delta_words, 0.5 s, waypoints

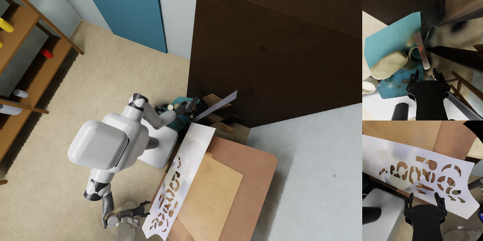R -253 1141 -488, 80 60 0, -2 2 -100, 72. L 106 1377 333, 19 98 5, 84 -14 -52, 46. Camera 1492, 0 99 17, 100 0 0

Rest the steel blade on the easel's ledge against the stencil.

L right 14 down 42 near 20 tipnear 1 ccw 15 tipleft 2 close 1
